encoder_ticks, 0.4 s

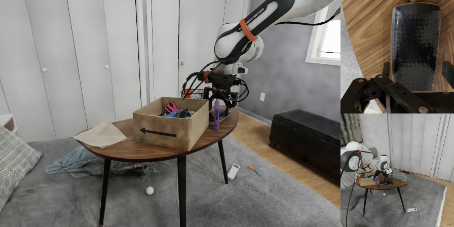R joints -8 19 10 -110 -3 132 74, 638 14 31, 8 2 -100, 94 34 9, 77. Camera 32 614 304, 82 -49 -31, -52 -85 -3
1952,2268,2161,797,2012,3547,2891,77

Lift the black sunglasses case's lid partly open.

1951,2265,2162,796,2018,3545,2889,77
